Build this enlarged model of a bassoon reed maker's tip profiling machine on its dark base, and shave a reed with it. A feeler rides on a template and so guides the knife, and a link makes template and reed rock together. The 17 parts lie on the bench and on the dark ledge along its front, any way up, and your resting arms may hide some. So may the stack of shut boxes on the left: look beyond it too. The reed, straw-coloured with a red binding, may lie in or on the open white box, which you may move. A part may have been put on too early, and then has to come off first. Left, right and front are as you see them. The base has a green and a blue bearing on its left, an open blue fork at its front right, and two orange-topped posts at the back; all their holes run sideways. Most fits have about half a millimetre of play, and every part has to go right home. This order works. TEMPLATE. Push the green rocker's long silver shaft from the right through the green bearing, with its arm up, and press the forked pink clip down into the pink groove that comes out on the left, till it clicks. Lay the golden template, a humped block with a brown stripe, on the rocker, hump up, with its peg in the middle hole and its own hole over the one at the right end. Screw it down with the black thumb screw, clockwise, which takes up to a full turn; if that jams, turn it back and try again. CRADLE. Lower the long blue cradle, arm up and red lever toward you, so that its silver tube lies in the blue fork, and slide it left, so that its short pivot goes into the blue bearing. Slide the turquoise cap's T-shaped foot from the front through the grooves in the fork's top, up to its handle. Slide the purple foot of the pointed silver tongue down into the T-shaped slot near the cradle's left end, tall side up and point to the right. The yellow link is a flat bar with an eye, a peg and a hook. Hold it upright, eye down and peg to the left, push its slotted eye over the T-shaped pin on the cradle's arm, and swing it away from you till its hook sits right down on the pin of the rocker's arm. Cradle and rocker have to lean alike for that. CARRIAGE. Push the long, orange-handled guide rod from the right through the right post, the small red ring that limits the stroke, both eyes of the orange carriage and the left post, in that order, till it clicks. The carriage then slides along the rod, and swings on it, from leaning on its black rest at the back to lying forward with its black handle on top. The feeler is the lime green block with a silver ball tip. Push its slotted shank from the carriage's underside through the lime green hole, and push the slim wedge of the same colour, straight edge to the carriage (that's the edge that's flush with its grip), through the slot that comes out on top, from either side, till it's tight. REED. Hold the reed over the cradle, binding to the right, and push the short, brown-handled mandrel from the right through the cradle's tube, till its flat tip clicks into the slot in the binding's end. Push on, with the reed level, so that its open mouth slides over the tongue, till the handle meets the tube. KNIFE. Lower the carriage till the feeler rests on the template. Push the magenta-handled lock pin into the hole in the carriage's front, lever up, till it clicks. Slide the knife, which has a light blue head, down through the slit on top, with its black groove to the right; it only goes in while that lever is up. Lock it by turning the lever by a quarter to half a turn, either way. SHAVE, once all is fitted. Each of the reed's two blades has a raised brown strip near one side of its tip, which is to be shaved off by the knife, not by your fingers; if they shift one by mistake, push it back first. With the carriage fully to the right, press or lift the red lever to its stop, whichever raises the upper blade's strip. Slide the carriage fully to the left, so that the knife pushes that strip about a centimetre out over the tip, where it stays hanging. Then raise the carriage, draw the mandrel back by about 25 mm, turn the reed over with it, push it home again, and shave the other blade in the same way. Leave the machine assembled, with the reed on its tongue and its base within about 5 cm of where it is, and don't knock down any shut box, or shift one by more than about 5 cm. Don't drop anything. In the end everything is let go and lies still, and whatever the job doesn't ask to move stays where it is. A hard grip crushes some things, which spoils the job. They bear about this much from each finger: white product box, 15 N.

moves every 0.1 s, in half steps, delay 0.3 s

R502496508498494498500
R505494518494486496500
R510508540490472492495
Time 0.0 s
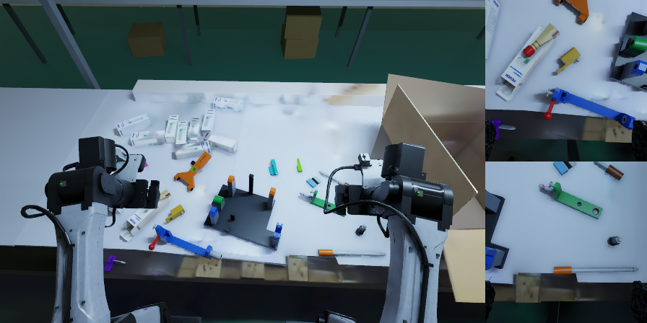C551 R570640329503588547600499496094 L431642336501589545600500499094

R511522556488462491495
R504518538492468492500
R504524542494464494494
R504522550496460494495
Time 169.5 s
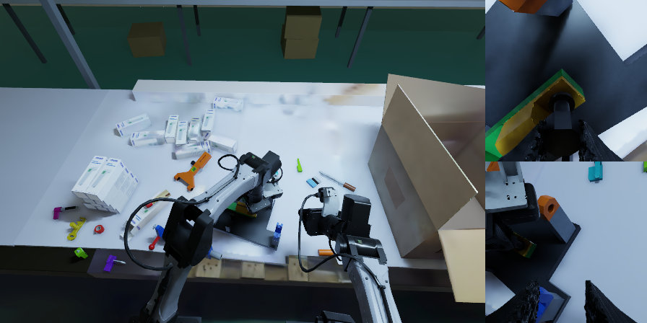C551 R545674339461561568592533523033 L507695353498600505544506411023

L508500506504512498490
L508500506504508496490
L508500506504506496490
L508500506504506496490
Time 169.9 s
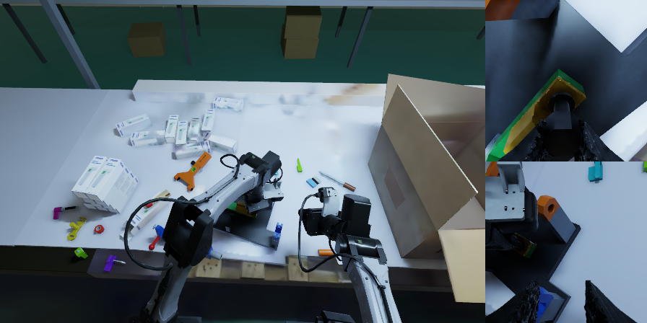C551 R545674339461561568592533523033 L507695353498600506532506406023

L508500506504504496490
L508500506
L506500504
L504500504
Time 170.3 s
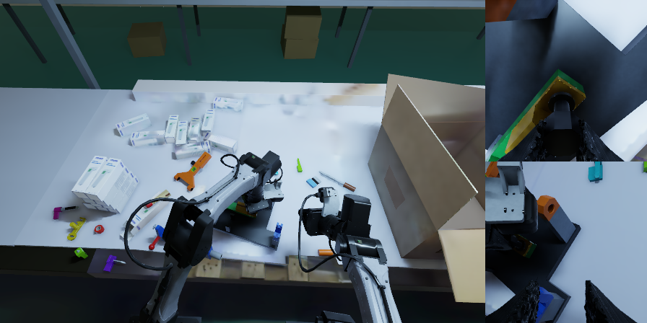C551 R545674339461561568592533523033 L507695353498600506530506405023

L504500504
L504500504
L504500504
L504500504
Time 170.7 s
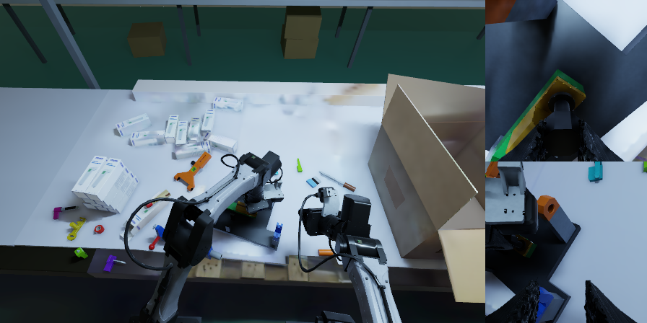C551 R545674339461561568592533523033 L507695353498600506529506405023

L504500504
L504500504
L504500504
L504500504
L504500504502516500490
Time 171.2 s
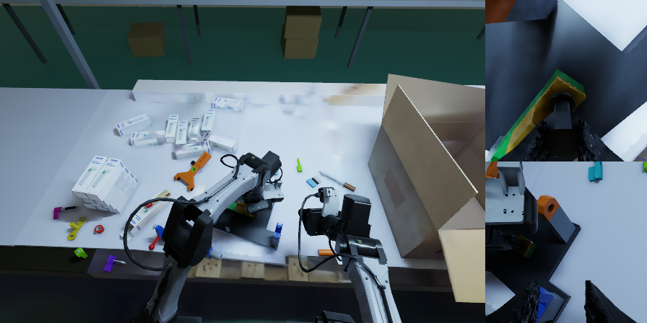C551 R545674339461561568592533523033 L507695353498600506529506405023

L504498504502532502490
L502500504502546502490
L502500504502552504490
L502498502502540502490
L504498502502526500490
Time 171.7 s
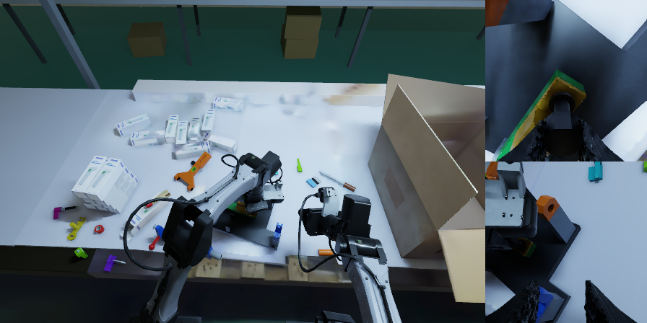C551 R545674339461561568592533523033 L507696353498600507522507403023

L502498502500514500490
L504498502500508500490
L504498502
L504498502
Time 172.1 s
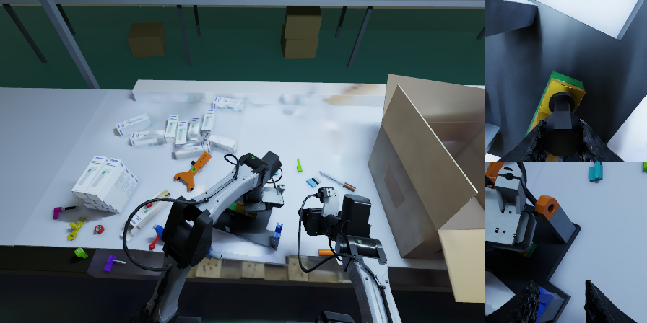C551 R545674339461561568592533523033 L507696353498600507505507400023

hold
hold
hold
hold
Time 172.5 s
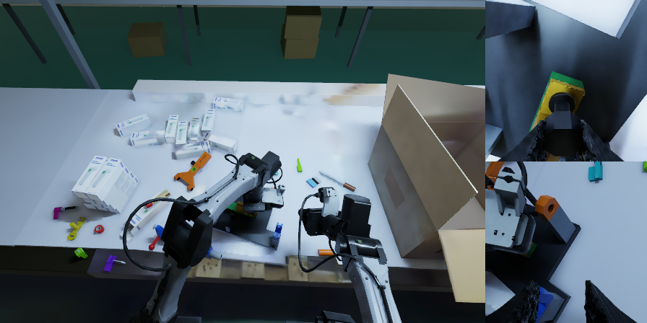C551 R545674339461561568592533523033 L507696353498600507502507400023

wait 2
L502500502500516500490
L500500500500532502490
L502500500500544502490
L502500500500550504490
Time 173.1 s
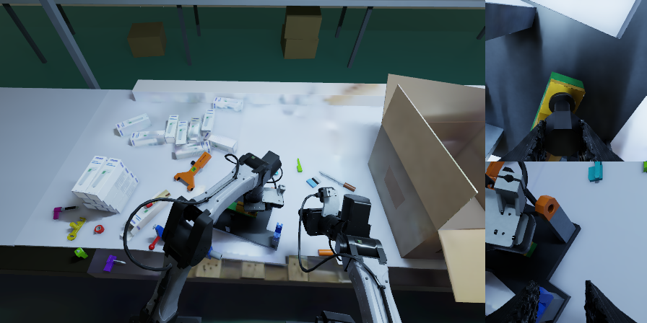C551 R545674339461561568592533523033 L507695353498600507501507400023

L502500500500538502490
L502500500500524502490
L502498498500514500490
L502498498500508500490
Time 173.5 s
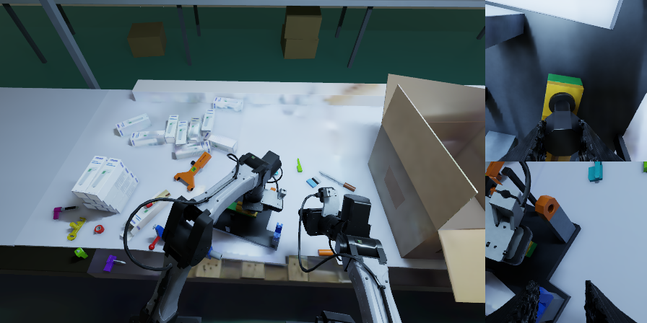C551 R545674339461561568592533523033 L507695353499600508483507402023

L500498500500520500490
L500500500500534502490
L502500500500546502490
L502500498500552504490
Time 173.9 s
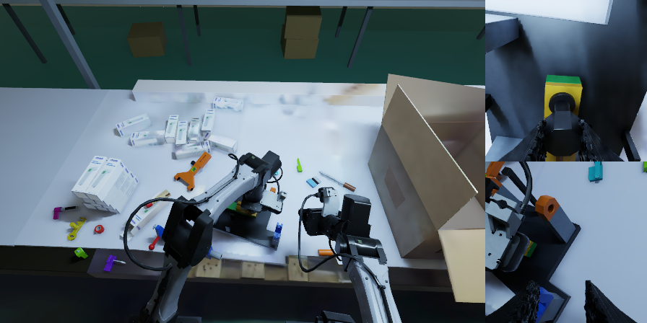C551 R545674339461561568592533523033 L507696353499600508474507404023

L502500498500538502490
L502498498500524500490
L502500498500512500490
L502498498500506500490
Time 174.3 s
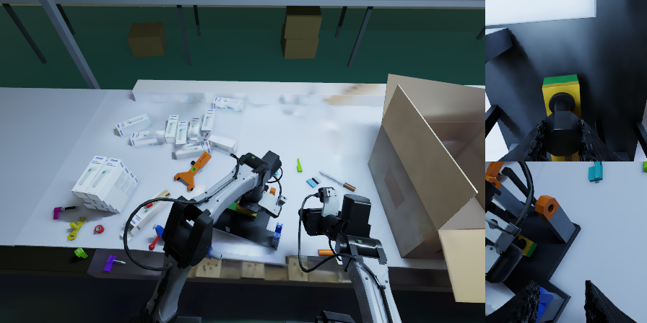C551 R545674339461561568592533523033 L507696353499600508456507411023

hold
L500498498500518500490
L500500498500532502490
L500500498500544504490
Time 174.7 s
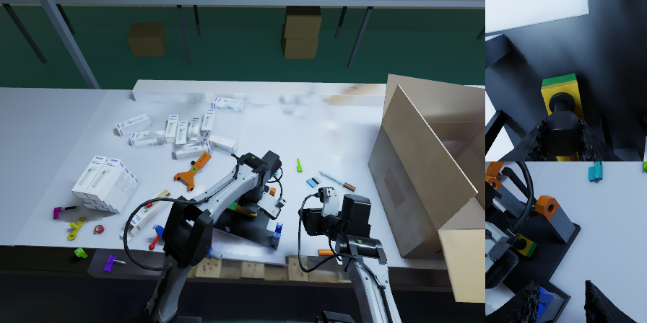C551 R545674339461561568592533523033 L507695354499600508449506414023

L502500496500550504490
L500500498500538502490
L500500498498524502490
L500500496498512500490
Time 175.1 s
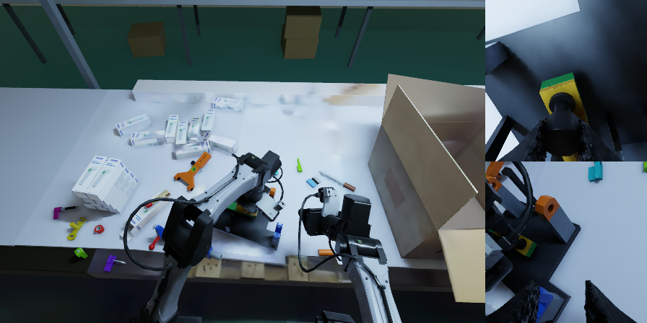C551 R545674339461561568592533523033 L507695354499600508437506422023

L502500496498506500490
L502500496
L502500496
hold
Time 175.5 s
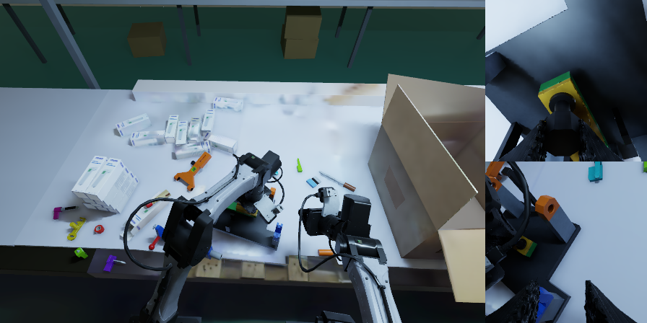C551 R545674339461561568592533523033 L506695354499600508428505431023

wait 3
L500500498500516500490
L500500498500532502490
L500500496500546504490
L500500496500552504490
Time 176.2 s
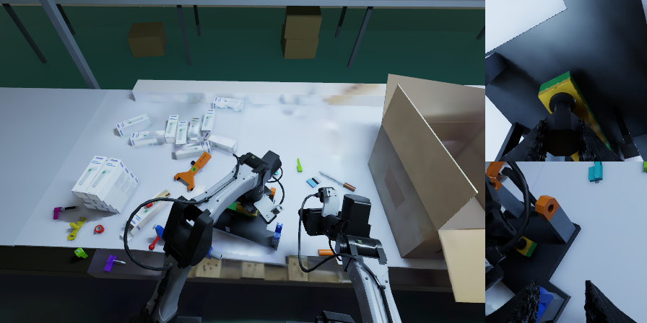C551 R545674339461561568592533523033 L507695354499600508427505432023

L500500498500538502490
L500500498500524502490
L500500496500512500490
L500500496500506500490
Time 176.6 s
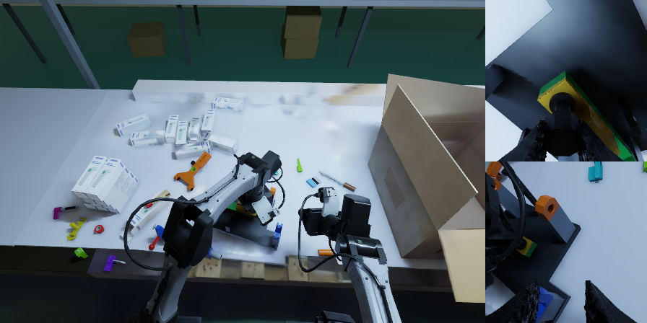C551 R545674339461561568592533523033 L506695354500600508415504447023

hold
hold
hold
hold
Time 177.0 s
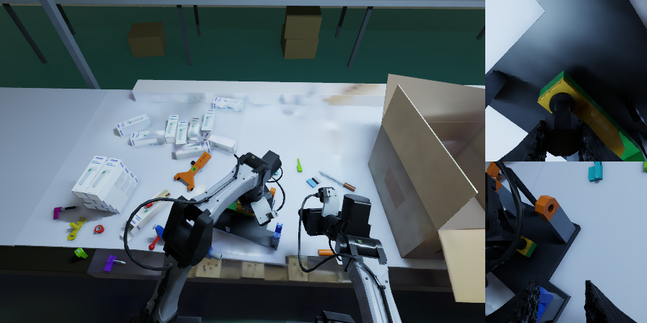C551 R545674339461561568592533523033 L506695354500600508412504453023

hold
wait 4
L498498498500500500517
L498498498500500500517
L498498498500500500514
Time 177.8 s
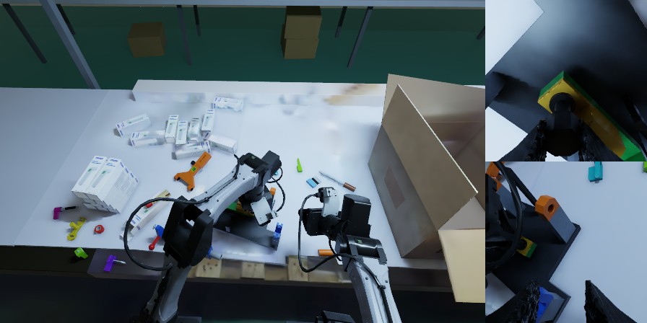C551 R545674339461561568592533523033 L506696354500600508411504454023

L490496496
L488494495498500506500
L488494495498500506500
L488494495498480504500
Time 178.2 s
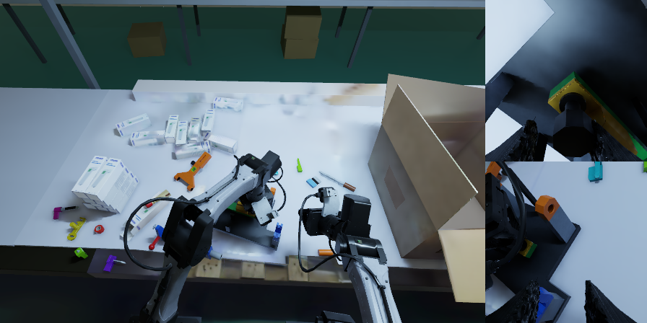C551 R545674339461561568592533523033 L508696355503600509411507454038

L490494494496460502500
L490494496496428498500
L492494496496404496500
L492494498498384494500
L494494500498374492500
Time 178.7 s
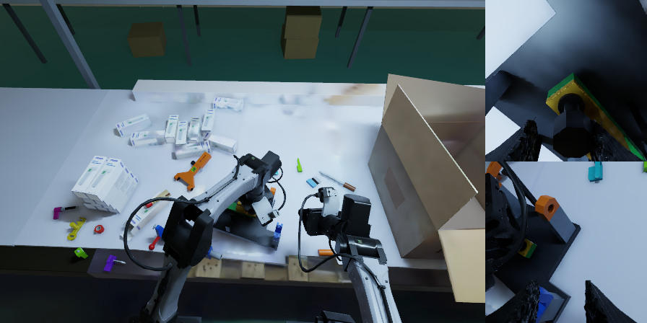C551 R545674339461561568592533523033 L508696354502600508416506446038

L494494500498368492500
L494494500498364492500
L494494502498368492500
L494494502498372492500
